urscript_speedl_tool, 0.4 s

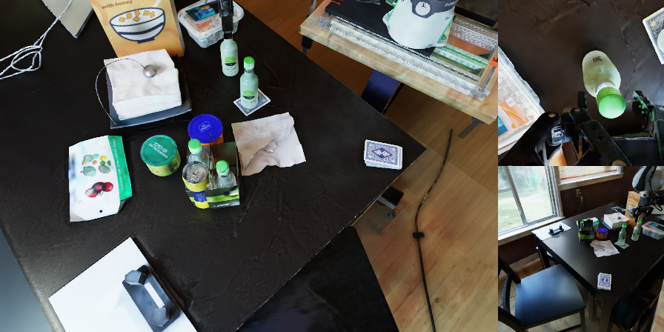R -60 576 706, 0 100 0, 11 0 -99, 50. Camera 731, 0 89 46, 100 0 0

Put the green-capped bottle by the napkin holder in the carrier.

speedl(in_tool([0.000, 0.000, 0.000, 0.00, 0.00, 0.00]), a=5)
rq_move(236)
